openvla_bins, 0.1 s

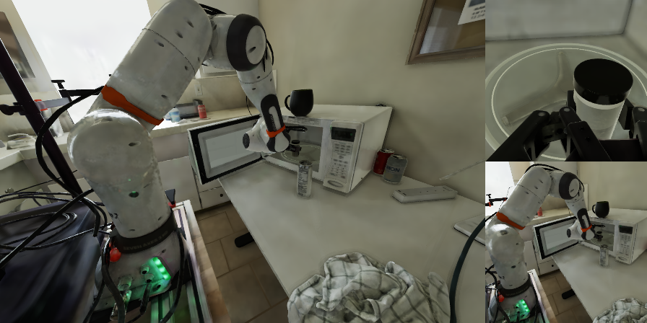R 299 -76 945, 83 4 55, 51 31 -80, 44. Camera 468, -9 -91 -42

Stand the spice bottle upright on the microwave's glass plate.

130 128 129 128 128 128 11
